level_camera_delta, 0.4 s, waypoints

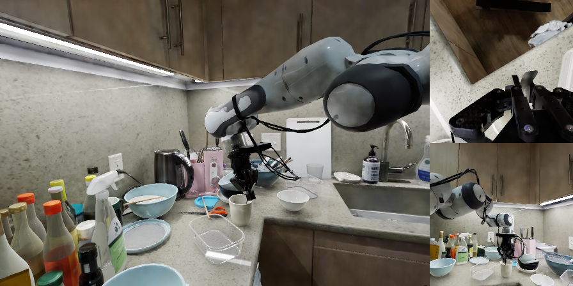R 117 311 709, 24 93 -26, -75 1 -66, 12. Camera 585, -1 16 99, 100 4 0

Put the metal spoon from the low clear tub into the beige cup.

R498502497501499502488
